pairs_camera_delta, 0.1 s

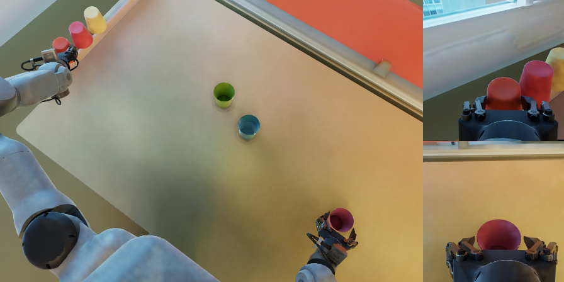R 412 255 1231, 47 -37 80, 80 57 -20, 89. L -539 -337 1401, -24 -55 80, 96 -28 10, 62. Camera 1322, 0 -33 -94

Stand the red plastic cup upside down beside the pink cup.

R: position x=-1 y=+1 z=+5 rotation rx=-0.1 ry=-0.1 rz=+0.0 grip=-2 | L: position x=+2 y=+0 z=+4 rotation rx=+0.1 ry=+0.2 rz=+0.0 grip=-13
